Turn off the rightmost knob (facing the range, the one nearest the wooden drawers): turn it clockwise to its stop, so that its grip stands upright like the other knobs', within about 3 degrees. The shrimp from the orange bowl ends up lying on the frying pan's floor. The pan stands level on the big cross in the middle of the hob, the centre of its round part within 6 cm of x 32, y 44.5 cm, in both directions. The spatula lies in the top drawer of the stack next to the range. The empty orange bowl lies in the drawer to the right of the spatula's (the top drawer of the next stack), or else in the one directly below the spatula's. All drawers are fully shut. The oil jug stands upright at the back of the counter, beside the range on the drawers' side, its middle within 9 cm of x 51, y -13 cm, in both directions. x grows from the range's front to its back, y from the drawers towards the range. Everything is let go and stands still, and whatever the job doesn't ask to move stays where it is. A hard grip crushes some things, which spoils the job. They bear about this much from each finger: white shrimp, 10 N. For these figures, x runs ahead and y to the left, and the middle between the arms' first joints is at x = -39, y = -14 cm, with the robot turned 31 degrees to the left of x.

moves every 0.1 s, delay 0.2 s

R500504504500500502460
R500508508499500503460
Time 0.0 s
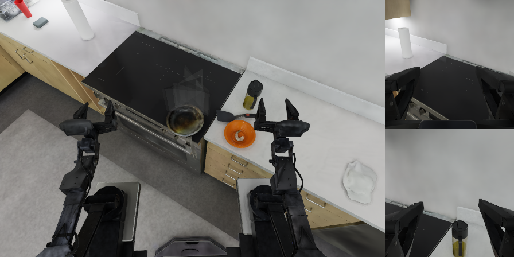C562 R570651360506492600600500494078 L417654362495498600600497505079

R499519519497502506460
R498527528496503509477
R495533535495506509489
R496535538495509507500
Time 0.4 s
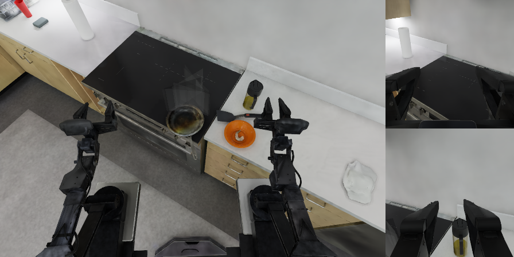C562 R571656365509496599599506491026 L417655362495498600600497505079

R497532539495512504500
R497530539496515501500
R497528538496518496500
R496527537496520494500
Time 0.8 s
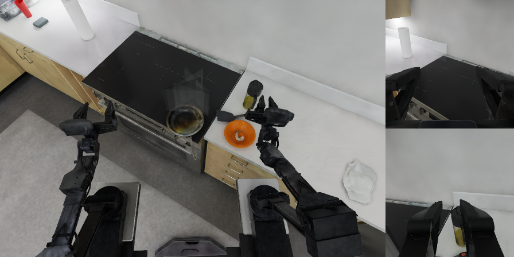C562 R571671378523506597597510476023 L417655362495498600600497505079

R497525535496522492500
R497525534496524491500
R496523533497526491500
R495521531499527491500
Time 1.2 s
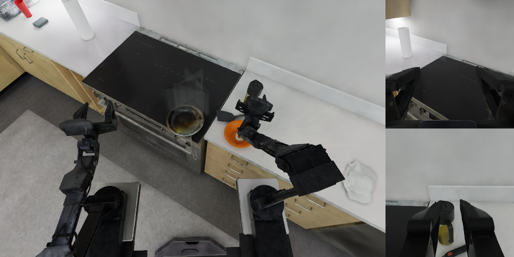C562 R572683391550510586587498450023 L417655362495498600600497505079

R495519528500527494500
R495516525501526496500
R495514523502525499500
R494511521503524500500
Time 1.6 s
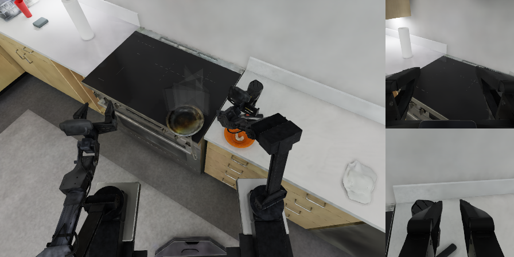C562 R572694400576508564565488425023 L417655362495498600600497505079

R494509519504523502500
R495507517505523504500
R497507515505523507500
R498506514505522508500
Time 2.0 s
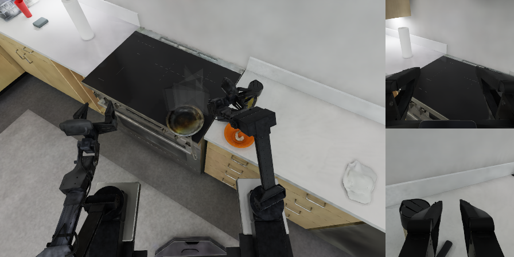C562 R571702407592508539540489409023 L417655362495498600600497505079

R500504513506521509500
R500504513506520510500
R500503512506520512500
R500502511507519513500
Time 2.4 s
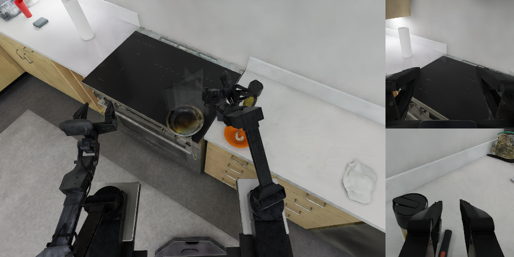C562 R571709410598517514515494401023 L417655362495498600600497505079

R501513513507515517500
R502523517507512521500
R505535517506508522500
R507541516505506522500
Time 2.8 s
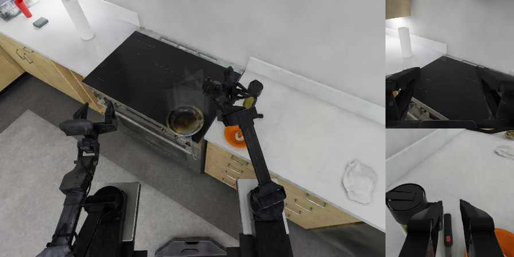C562 R571719413594535495496498400023 L417655362495498600600497505079

R505530512504503517500
R503515509504502512500
R500498509505501506500
R498489509505500503500
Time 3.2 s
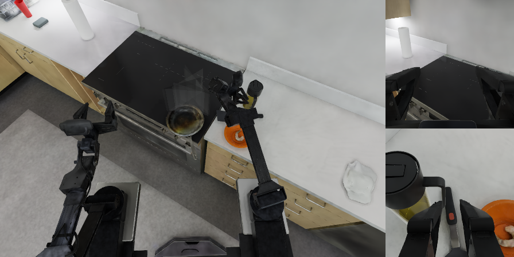C562 R574736415584554489489496401023 L417655362495498600600497505079

R498483509505499501500
R498482509505499501500
R498482508505499500500
R499482508505500500500
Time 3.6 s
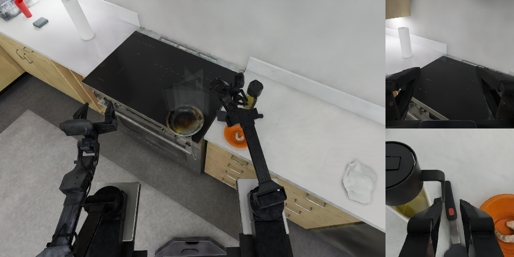C562 R574738415582556489489496401023 L417655362495498600600497505079

R499483507504499500500
R499483506504500500500
R499488505
R500495502
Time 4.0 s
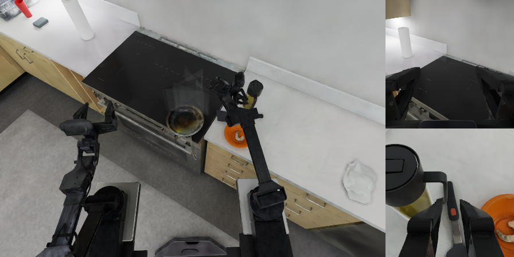C562 R574735416582556491489499401023 L417655362495498600600497505079

R499496501
R499498501
hold
hold
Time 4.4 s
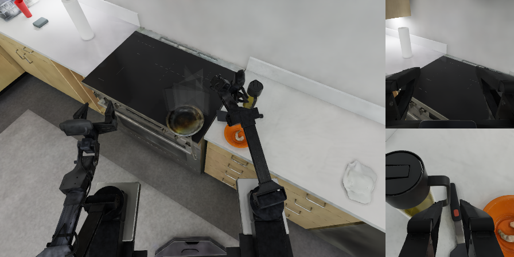C562 R574733417582556491489501401023 L417655362495498600600497505079

hold
hold
R506506500
R512512498
R522519497
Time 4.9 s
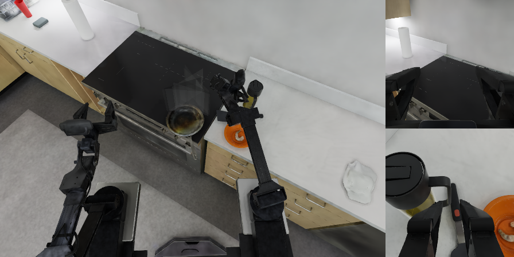C562 R574733417582556492489501401023 L417655362495498600600497505079

R529524496499500500500
R529522497
R527519497
R516514496
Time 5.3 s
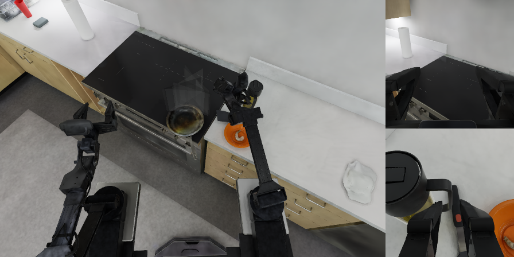C562 R581740417582556492490501401023 L417655362495498600600497505079

R507510496
R503506496
R502505497
R502505496
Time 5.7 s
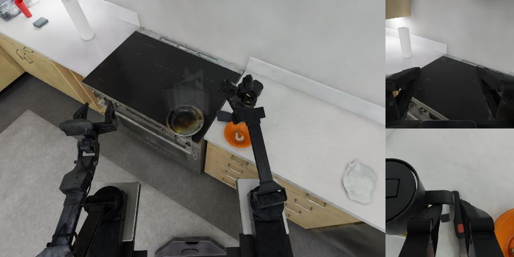C562 R585741417582556493490502401023 L417655362495498600600497505079

R502505497
R502504497
R501503498
R501503498
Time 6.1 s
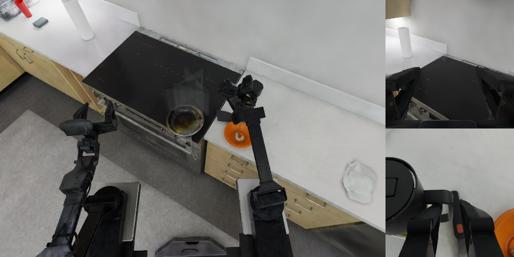C562 R585742417582556492490501401023 L417655362495498600600497505079

R500502499
hold
hold
R500501500499499500477
R500502500499499500477
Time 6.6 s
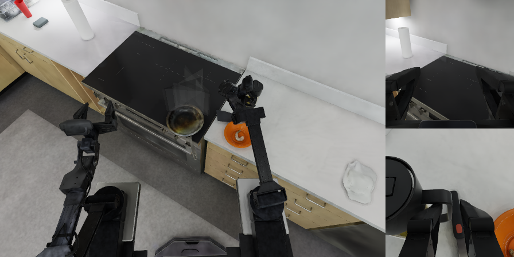C562 R585742416582556492490501401023 L417655362495498600600497505079

R500502499499499500489
R500501499499500500495
R500502499499500500495
R500501499500500500495
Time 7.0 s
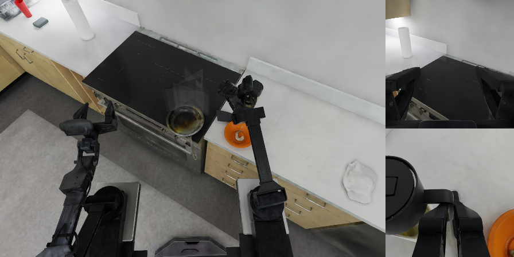C562 R585742417583556493490501400006 L417655362495498600600497505079

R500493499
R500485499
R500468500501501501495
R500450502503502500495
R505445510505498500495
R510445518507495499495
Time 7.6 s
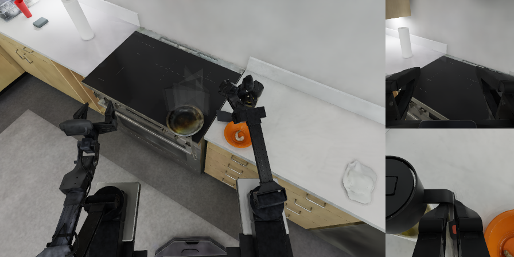C562 R585739414582556490490497401006 L417655362495498600600497505079

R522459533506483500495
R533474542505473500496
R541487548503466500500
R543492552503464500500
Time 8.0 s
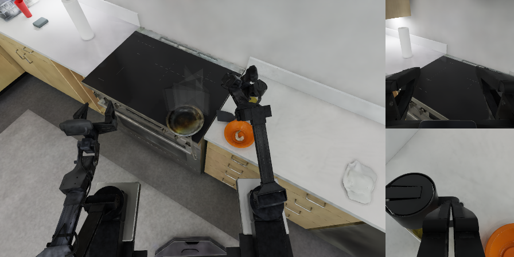C562 R590727423582557507508501400000 L417655362495498600600497505079

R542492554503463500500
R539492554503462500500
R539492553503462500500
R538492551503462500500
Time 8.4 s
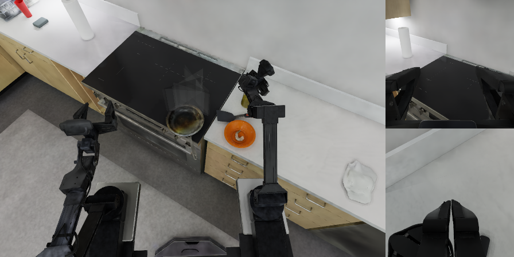C562 R605728441570557542550502414000 L417655362495498600600497505079

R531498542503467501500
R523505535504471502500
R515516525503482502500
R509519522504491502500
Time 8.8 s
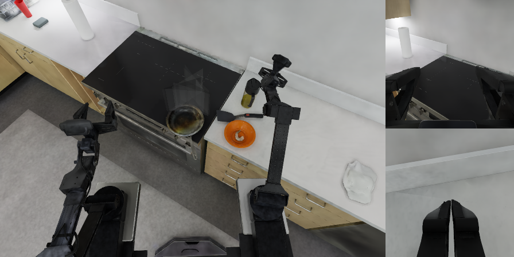C562 R618729454547557567581501442000 L417655362495498600600497505079

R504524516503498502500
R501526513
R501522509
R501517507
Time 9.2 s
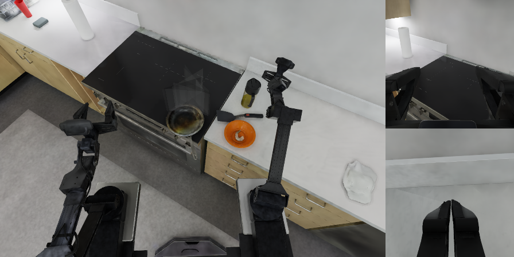C562 R620739459542557571585502448000 L417655362495498600600497505079

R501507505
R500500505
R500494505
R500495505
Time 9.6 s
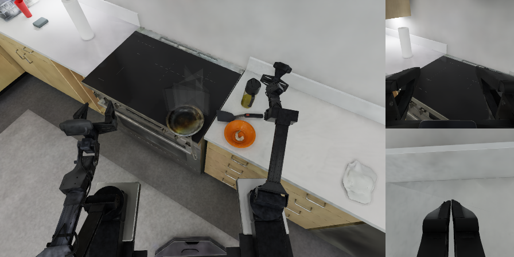C562 R620744459541557571586502448000 L417655362495498600600497505079

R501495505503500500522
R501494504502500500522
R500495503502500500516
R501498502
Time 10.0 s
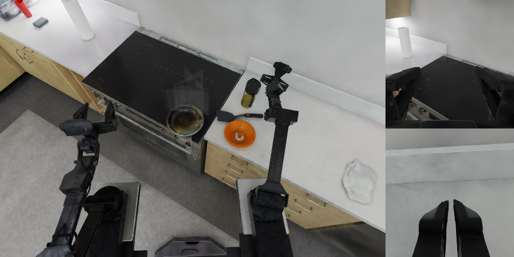C562 R620744460541556572586503448019 L417655362495498600600497505079

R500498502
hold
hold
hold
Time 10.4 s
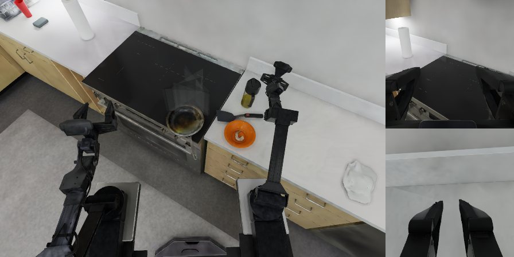C562 R620743461541555572586503448021 L417655362495498600600497505079

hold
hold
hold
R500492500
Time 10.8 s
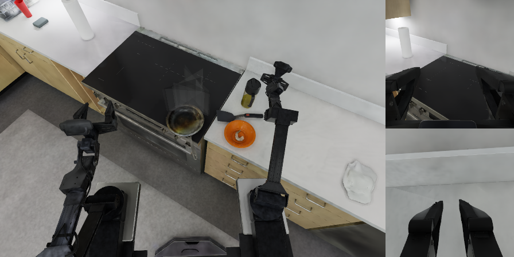C562 R620743461541555572586503448021 L417655362495498600600497505079

R499485499
R500459500
R500434501
R494424497502502500500
R487430491501504501500
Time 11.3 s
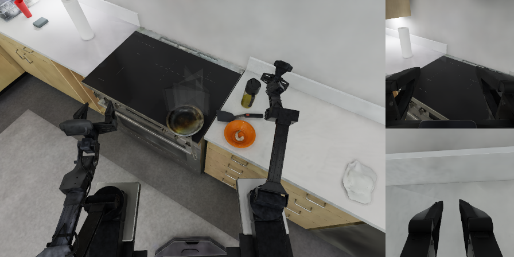C562 R620736460541556572586503449021 L417655362495498600600497505079

R473451478500514500500
R457467470500522499500
R439481460499526497500
R432486453498528496500
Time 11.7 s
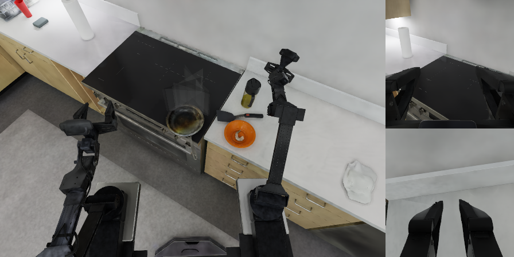C562 R616720453552557563574506433021 L417655362495498600600497505079

R433488448498531496500
R437489444498533496500
R438490444498534497500
R439491445499534498500
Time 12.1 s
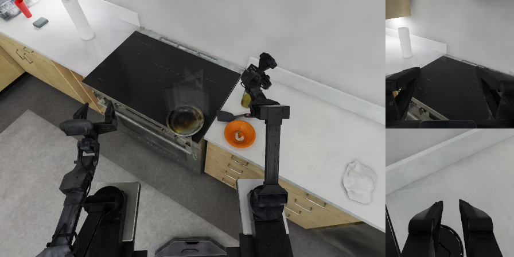C562 R593719436573557538544503410022 L417655362495498600600497505079

R450504457498528499500
R461515467497523499500
R477532482498517499500
R486545492498513499500
